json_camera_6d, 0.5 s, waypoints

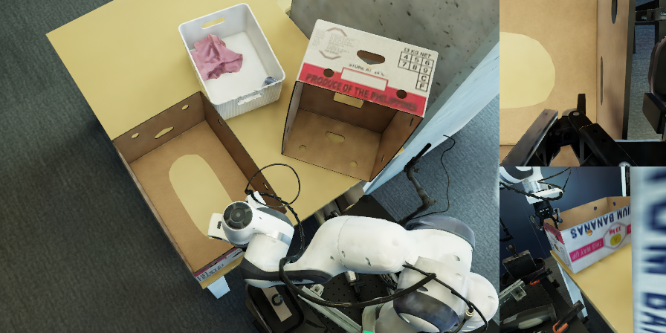R -20 238 1331, 2 36 93, 55 78 -31, 60. Camera 1509, 1 -36 -93
{"arm": {"position": [-0.020, 0.238, 1.331], "rotation": [0.834, -0.521, 0.180, 0.551, 0.776, -0.307], "gripper": 0.060}}

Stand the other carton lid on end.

{"arm": {"position": [-0.025, 0.247, 1.349], "rotation": [0.832, -0.515, 0.208, 0.555, 0.776, -0.299], "gripper": 0.060}}
